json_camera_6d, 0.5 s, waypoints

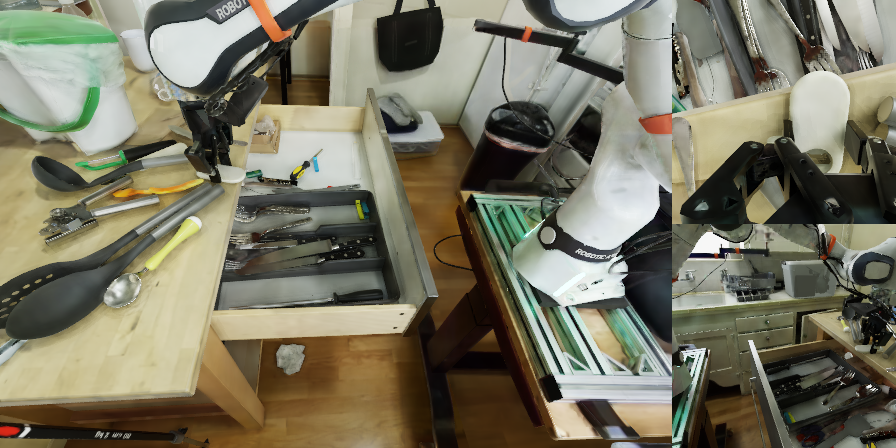R -243 -113 623, -5 66 75, -18 74 -65, 48. Camera 419, 5 -66 -75
{"arm": {"position": [-0.243, -0.113, 0.623], "rotation": [0.983, 0.163, -0.081, -0.175, 0.735, -0.655], "gripper": 0.048}}

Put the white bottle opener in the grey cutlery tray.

{"arm": {"position": [-0.247, -0.111, 0.626], "rotation": [0.983, 0.163, -0.081, -0.176, 0.735, -0.655], "gripper": 0.007}}
